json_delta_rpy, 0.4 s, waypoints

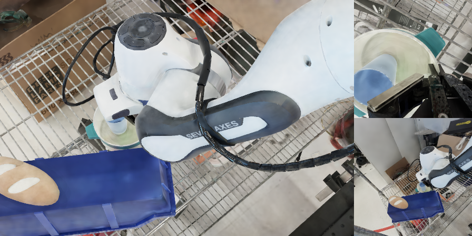R 675 155 41, 2 2 -100, -85 -53 -3, 5. Camera 340 332 864, 35 -26 -90, -60 -80 0

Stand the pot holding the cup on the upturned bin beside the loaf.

{"arm": {"position": {"x": 0.0, "y": 0.8, "z": 1.1}, "grip": 0.00}}
